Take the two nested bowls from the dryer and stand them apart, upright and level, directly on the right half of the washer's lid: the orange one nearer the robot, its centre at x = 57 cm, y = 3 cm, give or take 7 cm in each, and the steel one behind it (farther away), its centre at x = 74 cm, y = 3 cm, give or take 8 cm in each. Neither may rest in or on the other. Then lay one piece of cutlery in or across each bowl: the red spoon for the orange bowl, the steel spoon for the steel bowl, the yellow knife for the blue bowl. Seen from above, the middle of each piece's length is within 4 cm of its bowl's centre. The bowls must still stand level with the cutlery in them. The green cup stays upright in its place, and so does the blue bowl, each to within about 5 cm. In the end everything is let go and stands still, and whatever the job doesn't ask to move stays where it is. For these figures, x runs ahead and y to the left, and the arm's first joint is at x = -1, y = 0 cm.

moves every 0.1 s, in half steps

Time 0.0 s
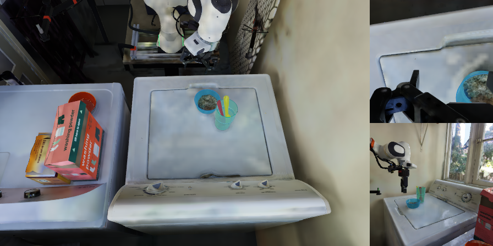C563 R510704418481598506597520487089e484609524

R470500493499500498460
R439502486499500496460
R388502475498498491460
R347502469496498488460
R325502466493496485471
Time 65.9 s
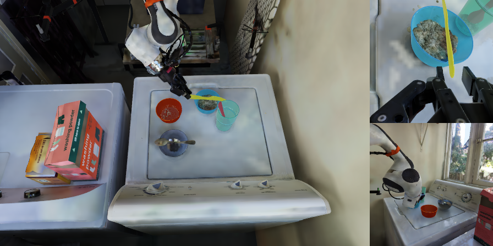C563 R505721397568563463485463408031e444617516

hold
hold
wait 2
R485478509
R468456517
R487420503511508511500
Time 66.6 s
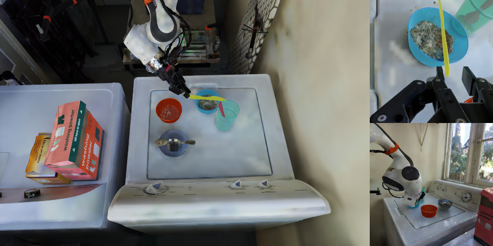C563 R504717397567563462484462409031e446616519

R510396487523514523500
R548386463532520536500
R573394441539524543500
R582408427543528550500
R581416415546532553500
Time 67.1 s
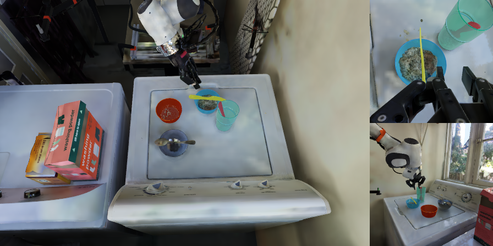C563 R514695392553578467480473406031e460611525

R573428408546536556500
R567434403545538559500
R560458404544538560500
R555480404542538561500
R550516408542538561500
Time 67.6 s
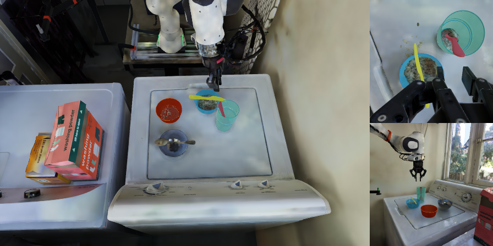C563 R532684381518598488466495406031e488614504

R547544413540538562500
R541554418534534557500
R538538415525528552500
R535496420508518537500
R534450426495508519500
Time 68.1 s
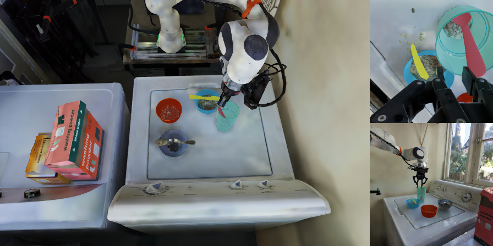C563 R537701376489599513451506413031e509633481

R500500500500500500500
R500500500
hold
R497498502
R497498502
R496498501
R494496502
R494496502
R494496502
R496496501
R496496501
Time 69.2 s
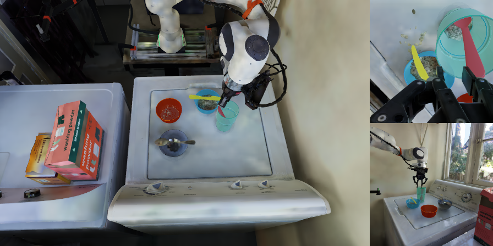C563 R538701376489599514451507413031e509633480

R497496500
hold
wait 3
R500480500
R501464502
R500452497497496500500
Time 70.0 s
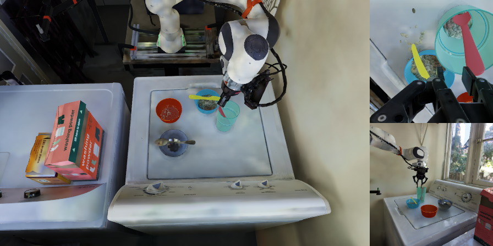C563 R537700376490598514450507413031e509633480

R504444492496492501500
R507456482493482500500
R508472474490472503500
R507486467488466504500
R508496458485462504500
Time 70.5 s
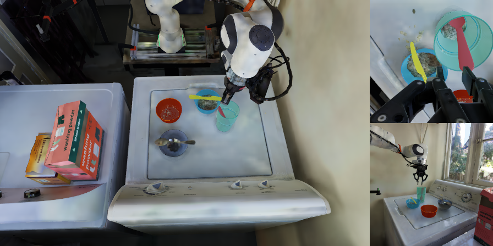C563 R538694374489599509459504409031e508633480

R509498455485464504500
R509500455485466504500
R504502466488474504500
R503502475492482503500
R501504482494488502500
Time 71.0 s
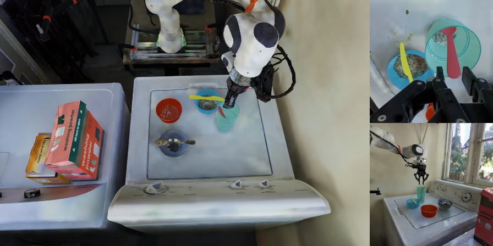C563 R540694370487599503471499404031e509633480

R501502484494490502500
R499502483494492502500
R499502486494492502500
R500504490497494502500
R501504494
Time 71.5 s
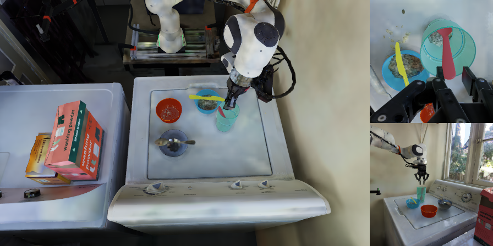C563 R540694368487599500475497403031e509633480

hold
hold
hold
hold
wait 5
R500514500497498502500
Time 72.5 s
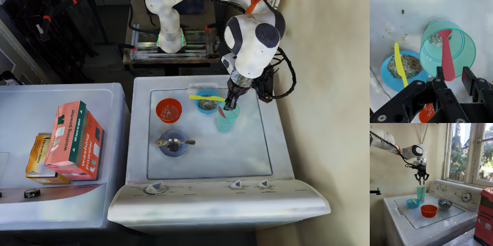C563 R540694368486599500476497403031e509634480

R503532500496494505500
R500548503496494505500
R496558505
R490558507
R488556507
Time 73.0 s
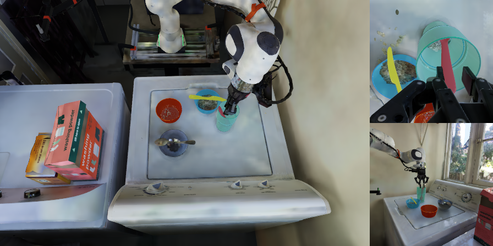C563 R540702367483599498478494403031e511634481

R486552508
R487550510
R492534509
R496518511
R497506510
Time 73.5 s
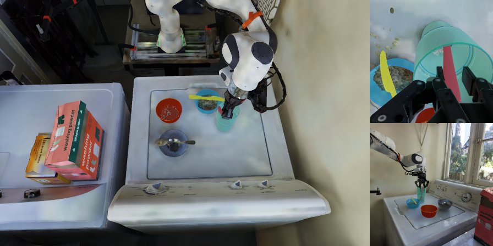C563 R539710367483599498478494403031e511634481

R499500508
R497498510
R497498510
R497498510500500497469
R499498508502500499469
R500498507502500499472
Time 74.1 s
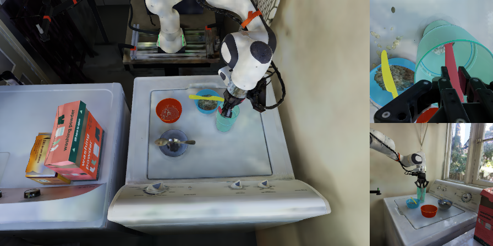C563 R538710367484599498478494403019e510633482

R501498504502500499481
R502500503502500499481
R501500502500500500481
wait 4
R500474497
R500448497
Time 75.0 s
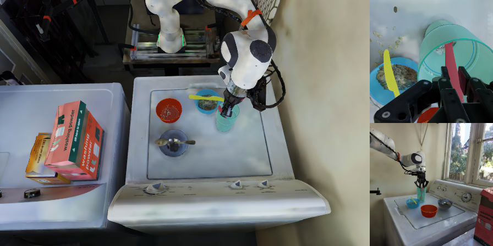C563 R538709368484599498478494403019e509632482

R496414501499500496490
R491390505500500493490
R473368514497500480490
R457358520495500471490
R451362528493500465490
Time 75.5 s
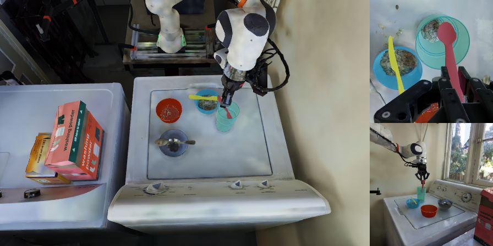C563 R535688367492599492478490403019e504626487

R451372538495500461490
R470418536498500468490
R491460527501500479490
R506496518503500488490
R515514506504498492490
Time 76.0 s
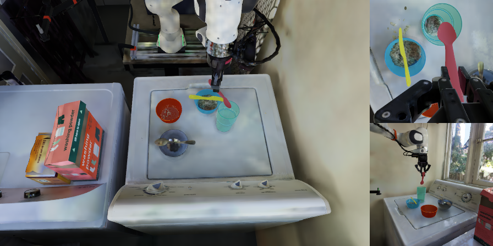C563 R528674372505599489477491403019e494618495

R516516498504500495490
R511510494
R505504491
R503500490
R500500490
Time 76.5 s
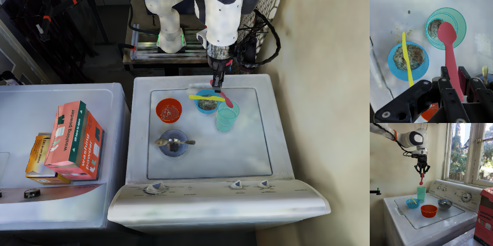C563 R530675373508599491477493403019e494618495

R501500492
R502498493
R502496493
R502496496
R500496497
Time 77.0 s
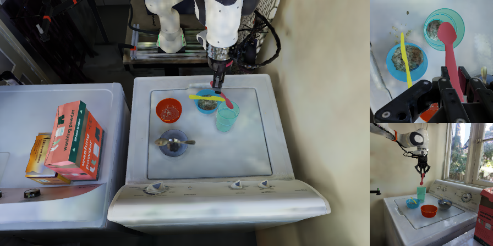C563 R530675372508599490477492403019e495619494

hold
hold
hold
hold
hold
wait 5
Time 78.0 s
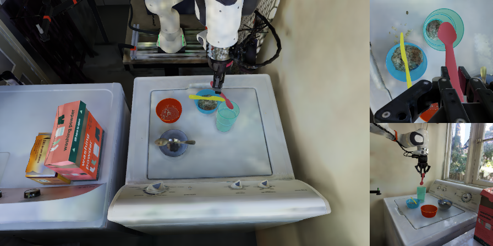C563 R530675372507599491477493403019e495619494

hold
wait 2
R476498506498500491490
R450498511495500484490
R410500521493502468490
R380502534487504454490
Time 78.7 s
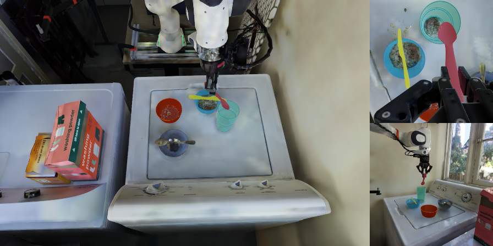C563 R525675371511599490476493403019e492618494

R367516547486504445490
R366532558485504441490
R381558562485504441490
R397580559485506441490
R409604552486506443490
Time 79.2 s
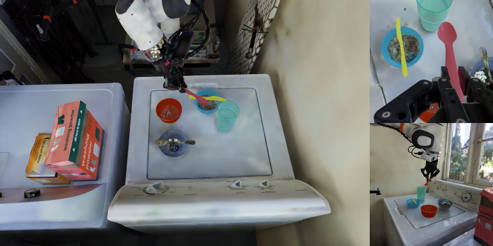C563 R499679375544588483472496404019e478612506

R415618548484508444490
R416628542486508445490
R415632538485510448490
R416638532487510450490
R418640531489508450490
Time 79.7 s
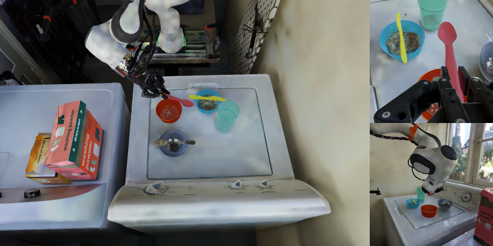C563 R481701382574562473467498406019e473613503

R440632521493506465490
R460622513499504478490
R485596507501502492490
R501570504
R505540504
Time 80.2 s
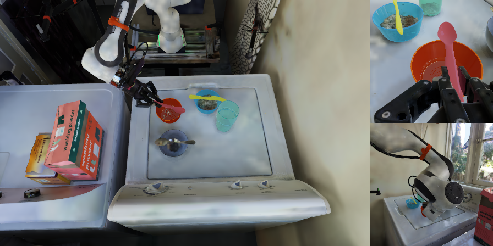C563 R475720384581551471466500406019e474619489

R502520503
R498508504
R496506505
R495508506
R496508508
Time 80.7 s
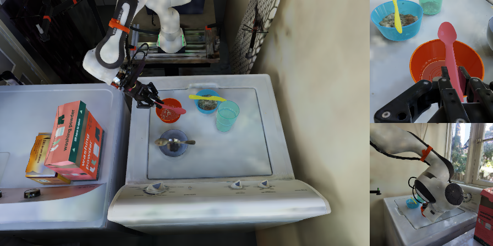C563 R475720383581551471466500406019e474620488

R496508508
R499508508
R500508507504502499517
R502506506502502499517
R501502504502502499517
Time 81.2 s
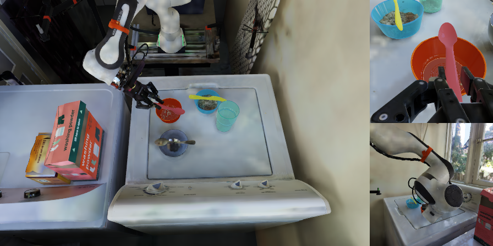C563 R475722384581551471466501406032e474620488

R501500502502502499509
hold
hold
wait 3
R480478507
R463458514
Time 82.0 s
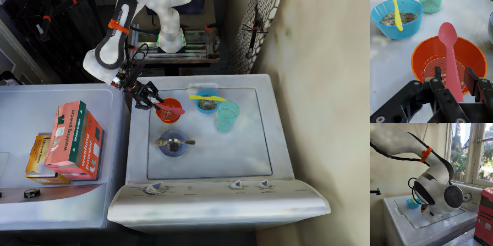C563 R474721384581551470464502407037e473620489

R444412523
R434372528
R441354528
R451352525
R473398521
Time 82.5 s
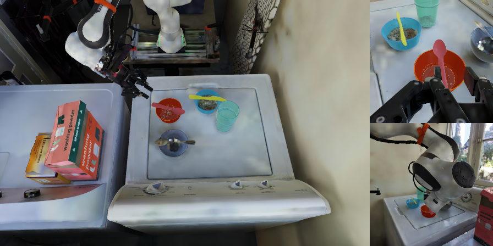C563 R463701387581549468463501407037e469616498

R487446515502494503500
R497484512504494505500
R499504508504494505500
R499508506504494505500
R499506506504494505500
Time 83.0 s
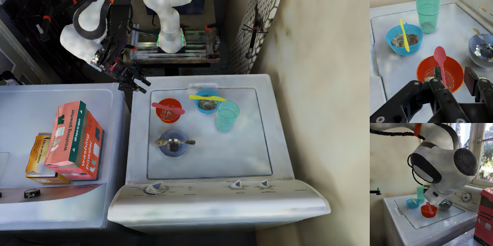C563 R463696389581550469464500407037e468614501

R500504503504496505500
hold
hold
hold
hold
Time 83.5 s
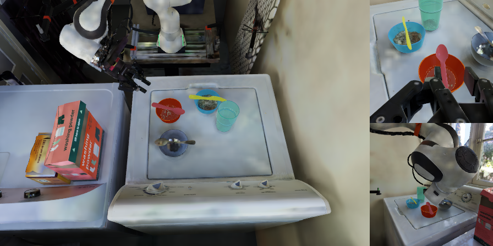C563 R463696389581551470465501406036e469614501

hold
hold
hold
hold
hold
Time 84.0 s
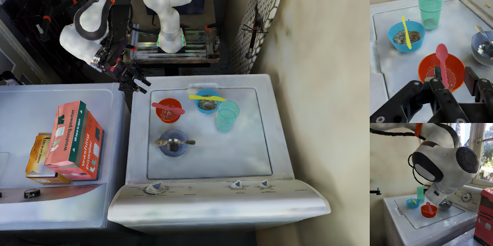C563 R463696389580552471465501406036e469614501

hold
hold
hold
hold
hold
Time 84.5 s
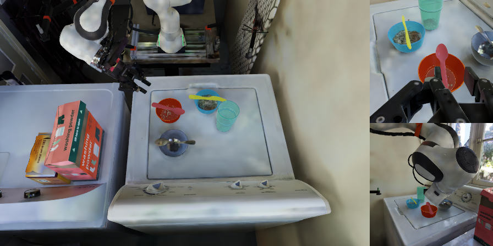C563 R463696389580552471465501406036e469614501

hold
hold
hold
hold
hold
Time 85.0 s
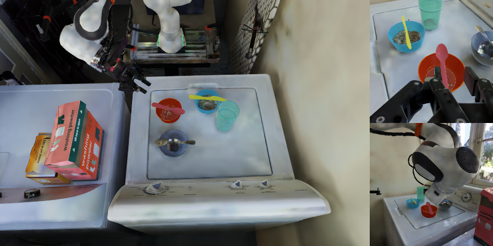C563 R463696389580552471465501406036e469614501

done
